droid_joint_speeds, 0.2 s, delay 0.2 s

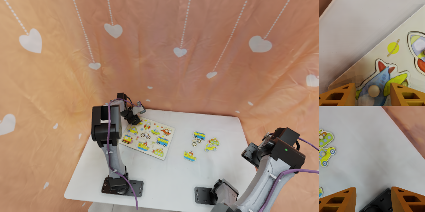R joints -40 52 64 -81 0 0, 128 -338 211, 27 -23 -93, -65 -76 0, 33. L joints 11 113 71 -36 28 63, 398 229 26, 28 -43 -86, -83 -56 1, 33. Camera -109 62 811, 63 3 -78, 9 -100 3

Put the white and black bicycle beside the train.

[0.00, 0.00, 0.00, 0.00, 0.00, 0.00, 0.64, 0.00, -0.01, -0.02, 0.01, 0.00, 0.00, 0.64]
